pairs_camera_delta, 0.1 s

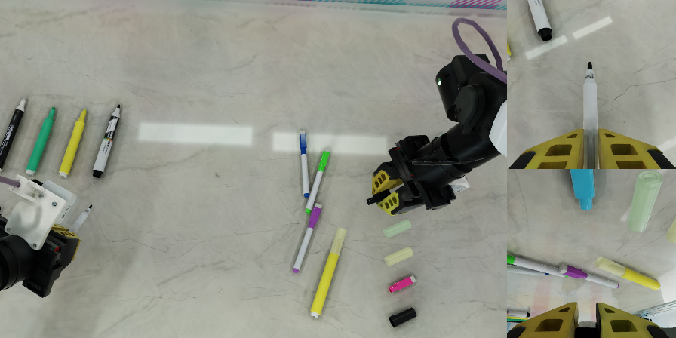R 186 40 705, -50 46 73, 33 88 -33, 12. L -261 95 681, 29 -14 95, 87 45 -20, 8. Camera 755, 0 -35 -94

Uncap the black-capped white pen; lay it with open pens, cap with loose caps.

R: position x=+50 y=+14 z=-9 rotation rx=+1.3 ry=+2.3 rz=-4.0 grip=-12 | L: position x=-37 y=+1 z=+8 rotation rx=+2.6 ry=-4.5 rz=-10.0 grip=-8
